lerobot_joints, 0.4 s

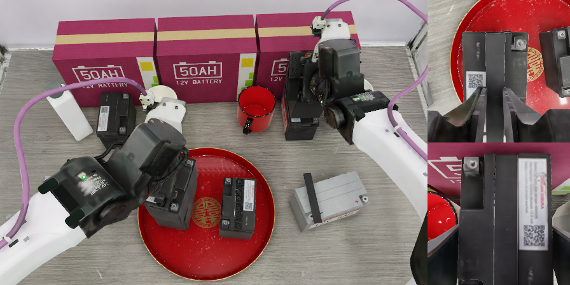R joints 14 102 78 -11 10 7, 492 -200 170, 82 4 -57, 5 -100 0, 71. L joints -46 80 73 -46 -19 -24, 269 90 210, 63 -19 -75, -27 -96 2, 16. Camera 1 0 858, 45 1 -89, 0 -100 -1
{"right_j1.pos": 14.5, "right_j2.pos": 102.1, "right_j3.pos": 77.8, "right_j4.pos": -10.6, "right_j5.pos": 10.2, "right_j6.pos": 6.5, "right_grip.pos": 82, "left_j1.pos": -45.8, "left_j2.pos": 79.5, "left_j3.pos": 73.1, "left_j4.pos": -45.8, "left_j5.pos": -18.6, "left_j6.pos": -23.9, "left_grip.pos": 18}

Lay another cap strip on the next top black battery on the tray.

{"right_j1.pos": 14.4, "right_j2.pos": 105.6, "right_j3.pos": 78.3, "right_j4.pos": -8.1, "right_j5.pos": 9.8, "right_j6.pos": 6.9, "right_grip.pos": 63, "left_j1.pos": -45.6, "left_j2.pos": 82.3, "left_j3.pos": 71.9, "left_j4.pos": -45.2, "left_j5.pos": -18.2, "left_j6.pos": -23.3, "left_grip.pos": 0}
